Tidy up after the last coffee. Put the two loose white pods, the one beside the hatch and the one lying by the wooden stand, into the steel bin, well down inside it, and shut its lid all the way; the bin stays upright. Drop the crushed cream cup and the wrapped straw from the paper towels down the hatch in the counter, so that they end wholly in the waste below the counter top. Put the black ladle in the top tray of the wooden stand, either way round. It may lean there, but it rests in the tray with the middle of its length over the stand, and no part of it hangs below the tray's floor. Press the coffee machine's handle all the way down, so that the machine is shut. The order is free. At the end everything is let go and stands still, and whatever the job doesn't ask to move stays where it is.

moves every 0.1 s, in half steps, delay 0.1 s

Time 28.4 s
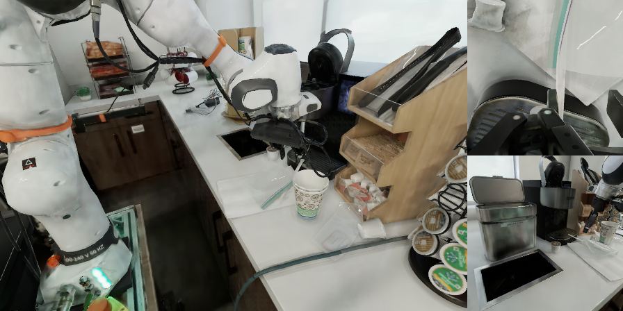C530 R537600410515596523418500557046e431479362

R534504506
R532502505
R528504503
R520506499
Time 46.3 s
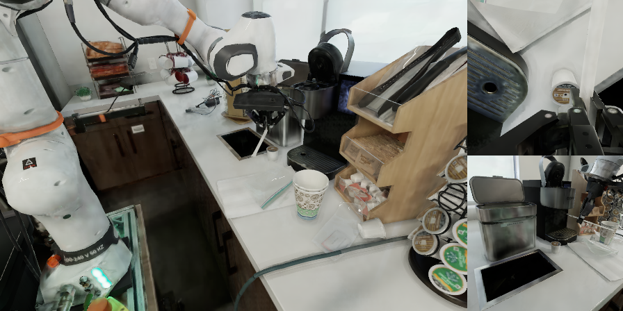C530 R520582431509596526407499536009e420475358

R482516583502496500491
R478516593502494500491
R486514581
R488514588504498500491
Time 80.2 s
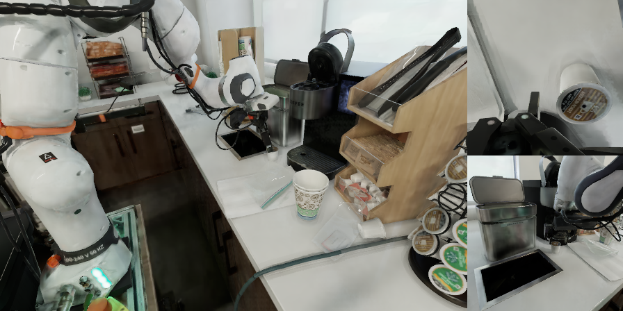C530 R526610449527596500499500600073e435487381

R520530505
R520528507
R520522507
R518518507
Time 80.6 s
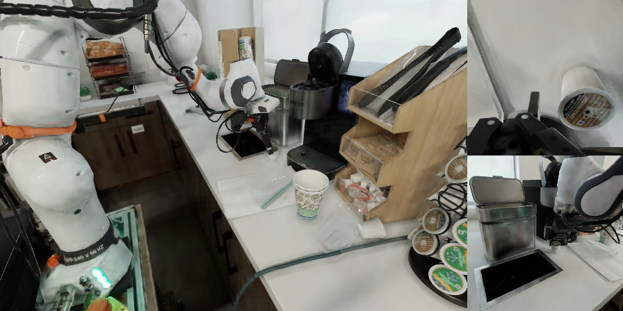C530 R526612449527596500499500600073e435488382

R518514509
R518512509
R518512509
R516512507
R512510507
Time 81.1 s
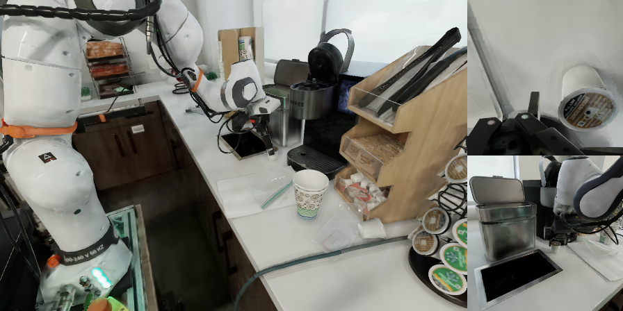C530 R527613449528596500499500600073e436489382

R506506506
R500500506
R498498504500500502491
R496496502500500502491
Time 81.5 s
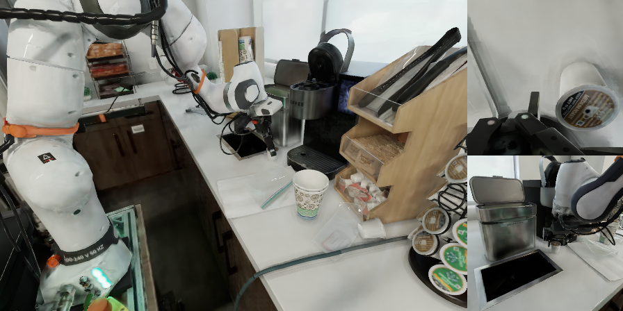C530 R529615450528596500499500600072e438490383

R496496498500500502493
R496498496
R494498496
R494498496
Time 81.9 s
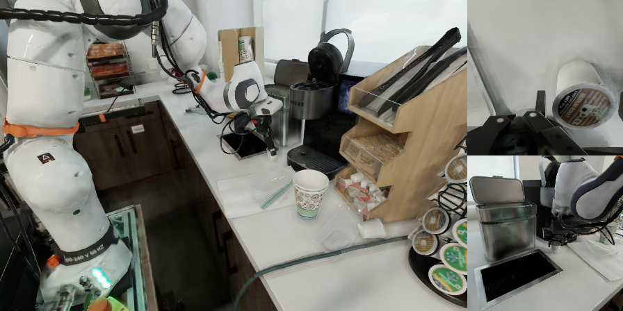C530 R529614450528596500499500600063e438490383

R494498496
R494498496
R496498498
R496498498
R496496498500500500460
R498496500500500500460
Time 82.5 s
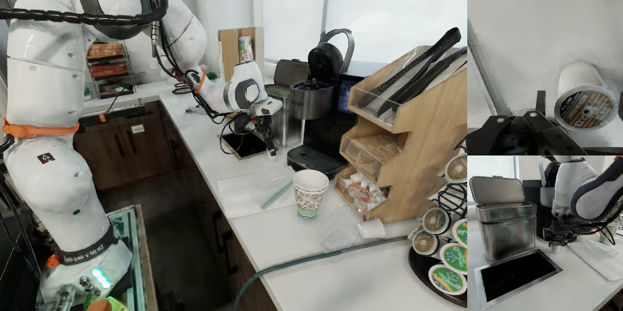C530 R529615450527596500499500600061e438490383

R498496500500500500460
R498496498500500500460
R496498500500500500460
R496498500500500500460
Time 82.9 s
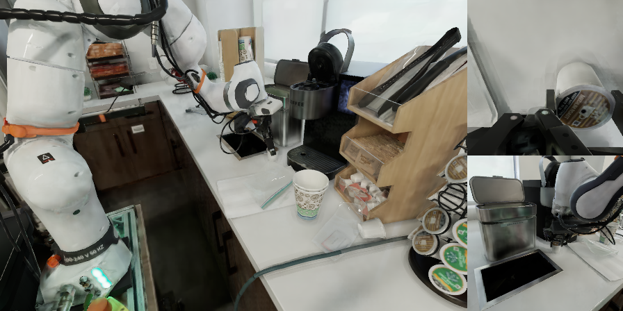C530 R529614450527596500499500600049e438490383

R496500500500500500460
R496500500
hold
hold
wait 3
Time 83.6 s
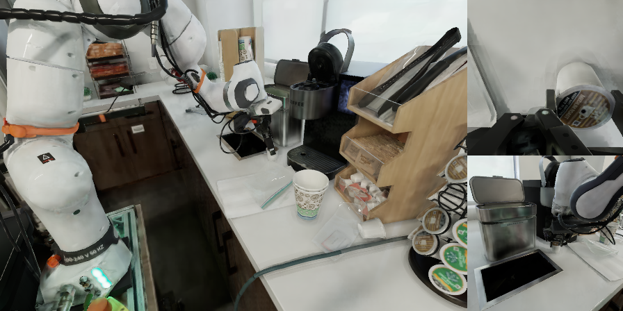C530 R528614450527596500499500600049e438490383

hold
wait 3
R496478498
R490458500
R480416503502498500490
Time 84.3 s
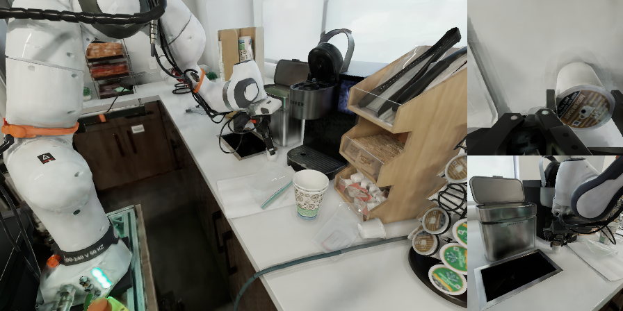C530 R528613450527596500499500600049e437489382

R470382505502494500490
R465358514504482500490
R463348524504470502490
R465350530506460502490
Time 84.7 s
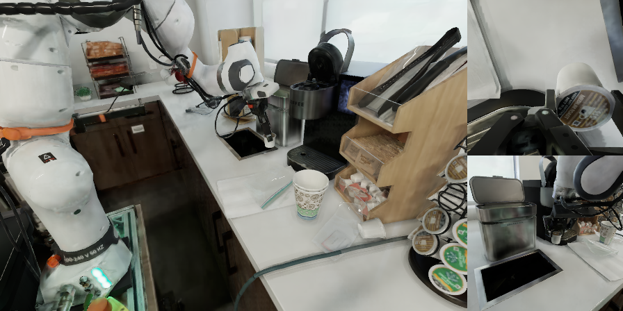C530 R525597452528596502496499600049e431483377

R468354535506456502490
R478356539506454500490
R486356541506454500490
R496358550506454500490
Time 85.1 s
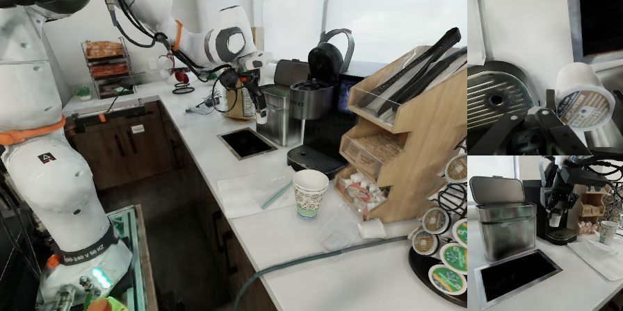C530 R519574457525596512475495597049e423478368

R503360558506454500490
R529378577506456502490
R550394594508458502490
R576444598506470504490
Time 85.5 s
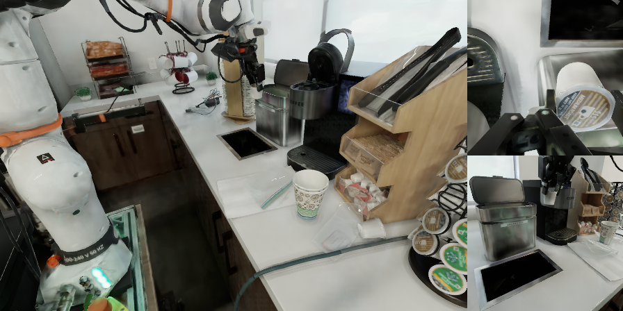C530 R516552465521596521455490589049e421477366

R594490598504482504490
R606526597502490504490
R589534578500494502490
R587538572500498502490
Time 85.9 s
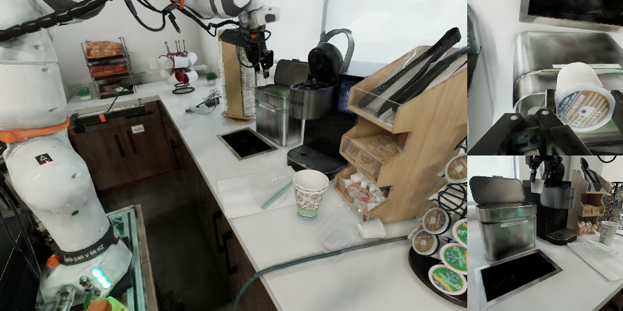C530 R524546476517595525447487584049e428481373

R581532566
R577528562502500504490
R574526555
R568524549
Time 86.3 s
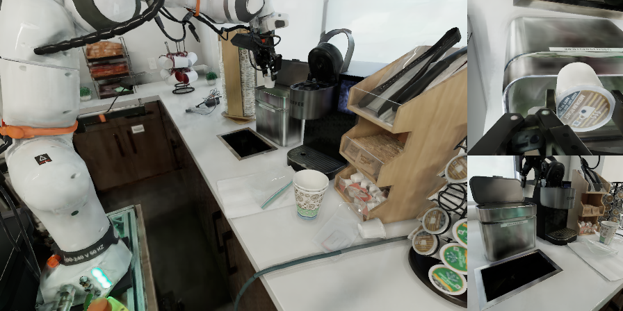C530 R531551483516596525447487584049e436488382

R556520539
R550518534
R545516530504500500490
R543516528
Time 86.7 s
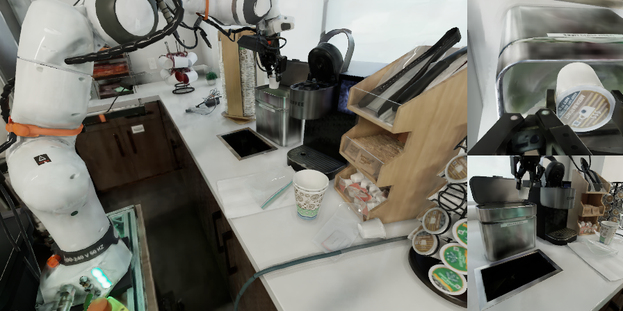C530 R536553487515596525447487584049e441493386

R541516526
R541518524502502502490
R541518524
R541518522
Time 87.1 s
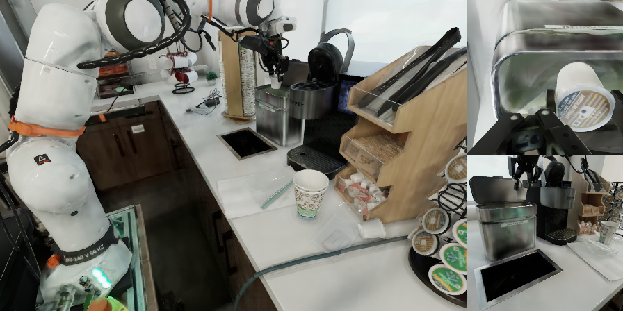C530 R538553489515596525447486584049e443496388

R537516520
R531514515
R527512513
R526512511
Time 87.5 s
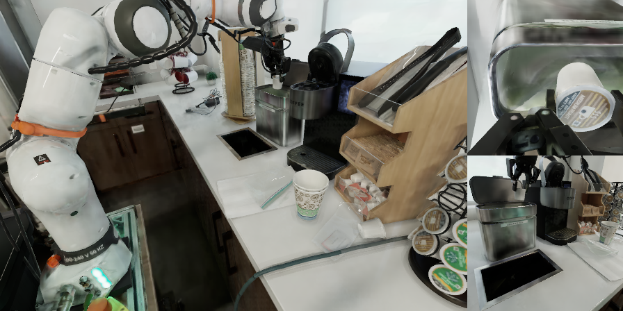C530 R539554491515596525447486584049e445499390

R526512509
R524510509
R520502507
R510496506
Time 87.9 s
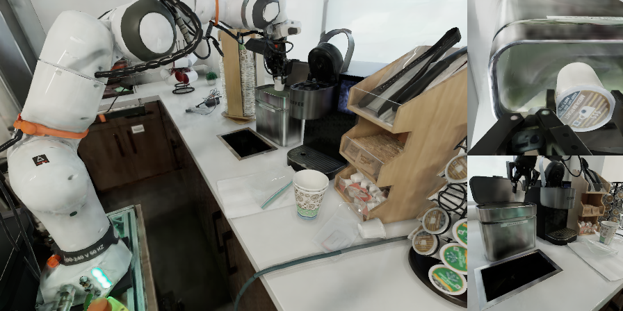C530 R542556491514596525448485584049e447501391

R502490504
R498492502
R496494500
hold
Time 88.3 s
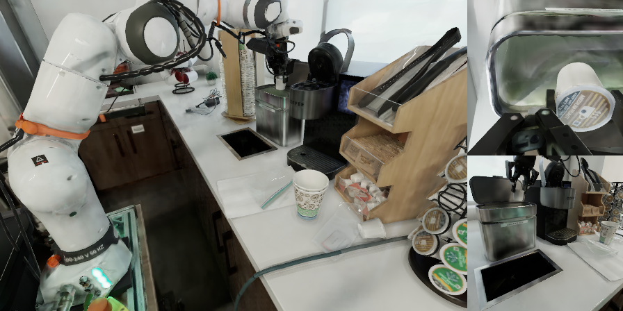C530 R543555492514595526448485584049e448503391

R498502496
R498502496
R498502496
R498502496
R498502496
R498502496
R498502496
R498502496
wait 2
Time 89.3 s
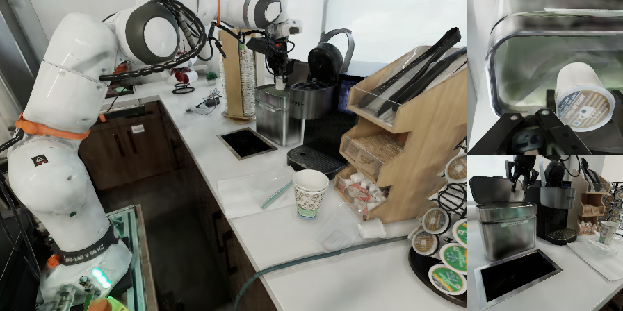C530 R543556492514596526448485584049e448503391

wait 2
R500496498
R502516504
R502538508500500502490
R505564516498500504490
R511584527
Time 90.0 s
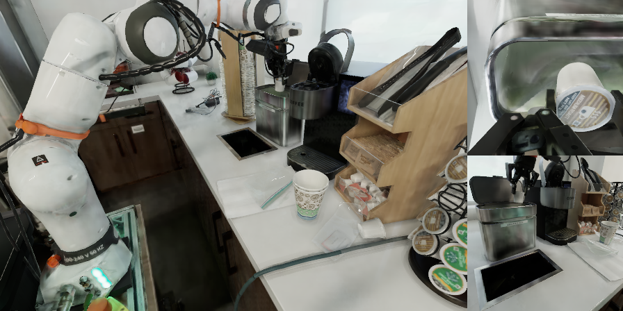C530 R542558492513596525448485584049e448503392

R515582531500500504490
R518588537
R520590539502500502490
R520572537
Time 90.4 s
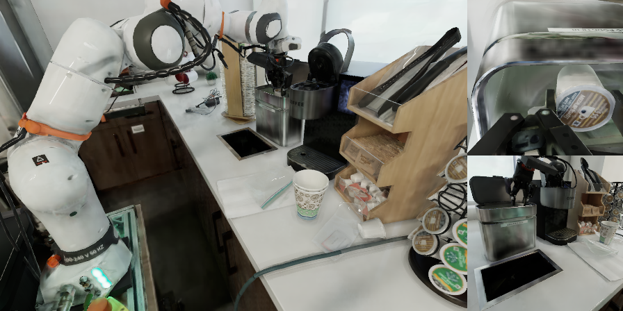C530 R541570493510597522449486585049e450507394

R522574541504500502490
R522578543
R522562539
R522566541
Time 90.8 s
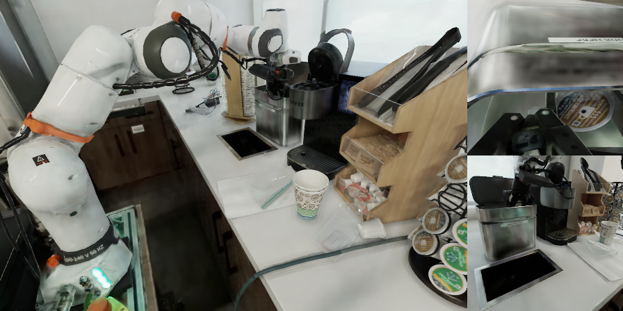C530 R542582496509597521449486585049e452512397

R522564539
R522558537
R520554535
R521548533
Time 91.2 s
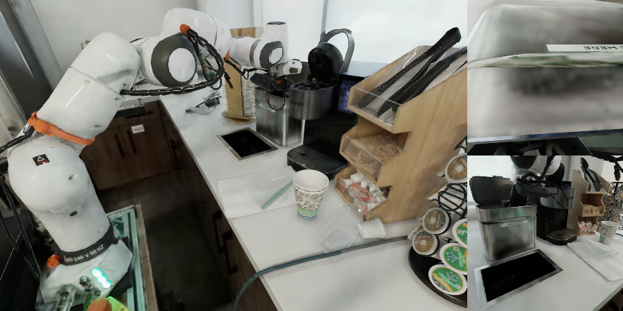C530 R543591498509597521448486585049e453517399

R519542531
R519534529
R517528527
R517524527
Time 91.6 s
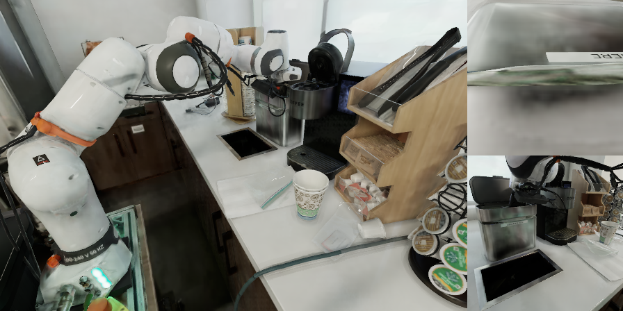C530 R543597500509597521448486585049e454521400

R515524525
R513524523
R513526523
R511528523
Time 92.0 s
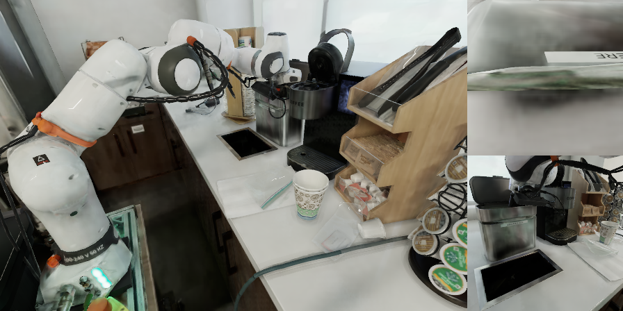C530 R544598500509597522448486585049e455522401

R511526523504500500515
R511522521504500500515
R509518520504500500515
R509514518504500500509
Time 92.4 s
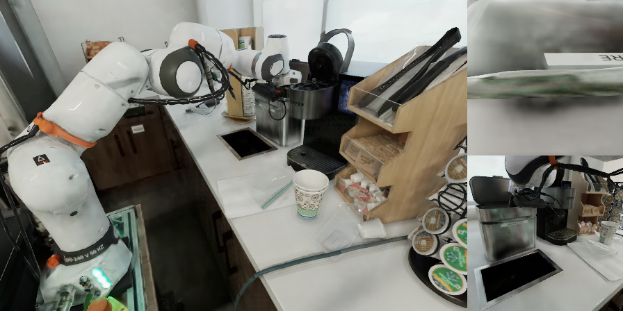C530 R544600501509597522448486585059e455524401

R509512516
R509512516
R509508514
R509502512
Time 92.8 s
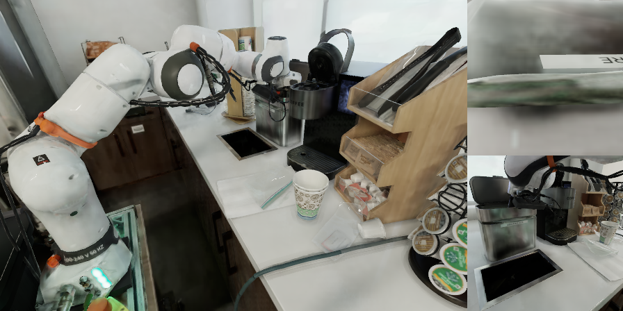C530 R544602502509597522448485584064e455525402

R510494506
R508490502
R506488498
R502492496
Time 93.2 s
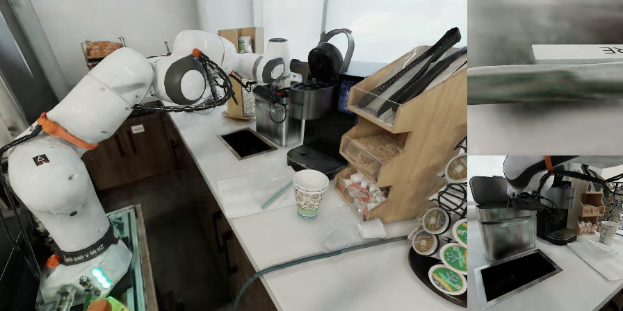C530 R545602504509597524449484584064e456528402

R498496496
R494500496
R494502498
R494502498
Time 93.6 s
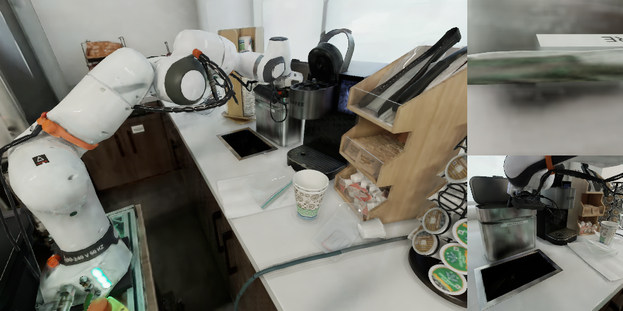C530 R546602503509597524449484584064e456528402

R496500498
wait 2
R494478492
R493456488
R487420477
R479390467
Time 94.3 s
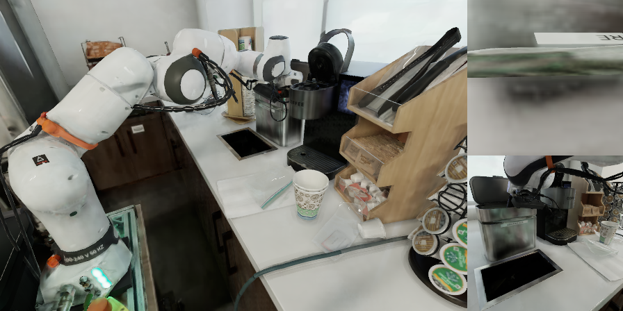C530 R546599503509597524448484584064e456527402

R474368457498500500500
R472358449498500498500
R470354445500500496500
R469354443502500496500
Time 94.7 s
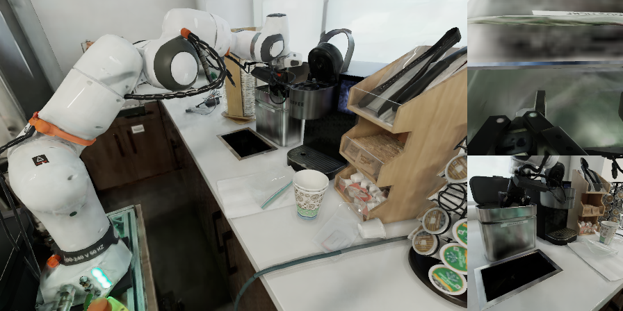C530 R545580501511596525448484584064e453516398

R449370426500502496500
R434388409498502494500
R418430400496502496495
R410466400496502496495
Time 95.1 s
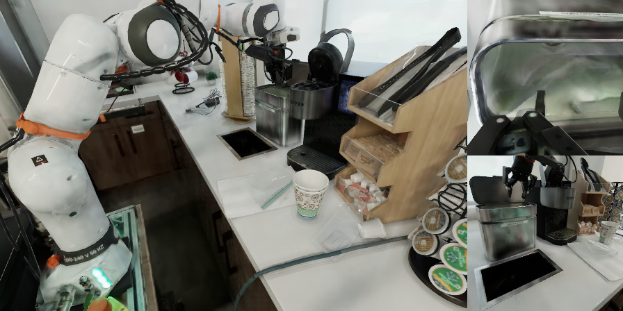C530 R540559493515596526447486584063e447502391

R410494400496504496500
R428508419
R428510421498504496500
R428508419500504494500
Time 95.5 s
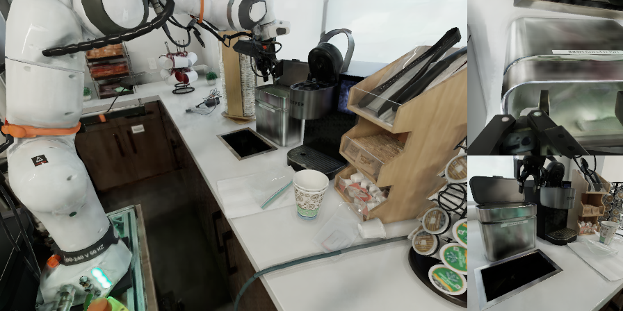C530 R531556482516596523448488584058e437488381

R424506412500504494500
R435502425500504494500
R442502417500506494494
R450504412502506494494
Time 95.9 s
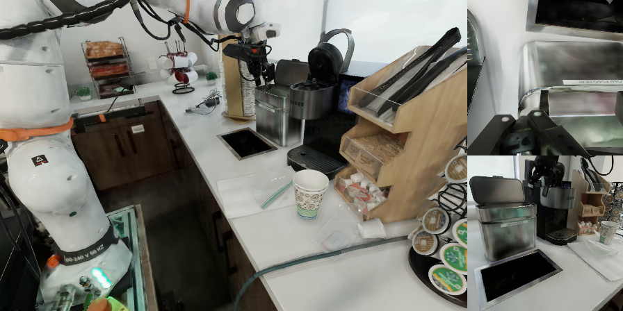C530 R522557473517596521448491585058e429481373

R452508402502508494500
R464506414502506494500
R476508407504508494500
R486510401504508494500
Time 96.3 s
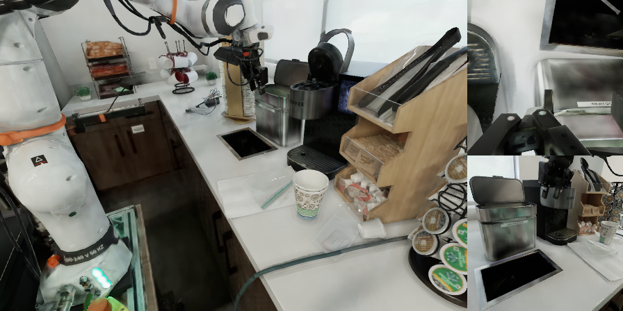C530 R517558463519596520449492586052e421477365

R493514392506510494500
R496510410504508496500
R504512410506506496500
R512512410506506496500
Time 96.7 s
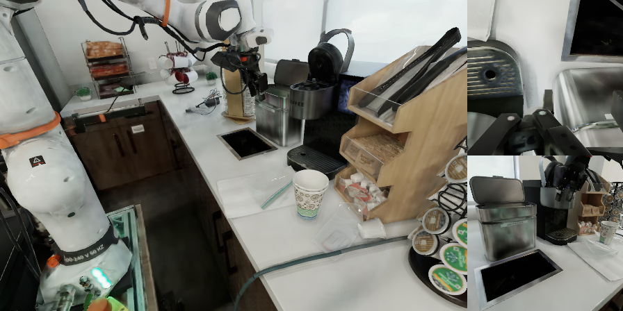C530 R516560450521596519454493588052e416474359

R520516403508506496500
R516514421508504496500
R518514421508504496500
R520514421510504498500
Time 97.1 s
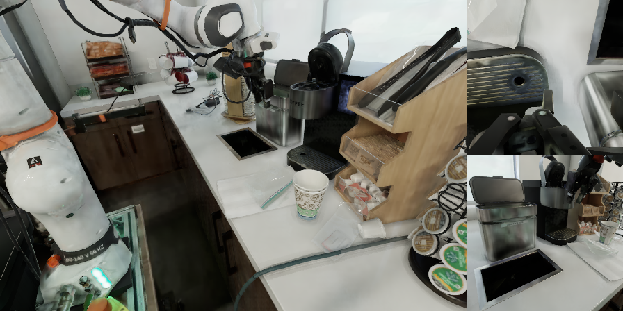C530 R520562438523596518457493590052e414473355

R526514413512506499500
R521510429510504498500
R521512427510506498500
R521512427510506498500
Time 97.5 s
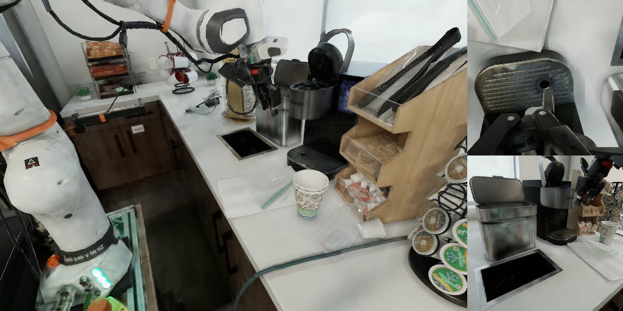C530 R524565427523595518460492591052e413473352

R526514417512506499500
R521512431510504496500
R523512427510506496500
R523512425510506496500
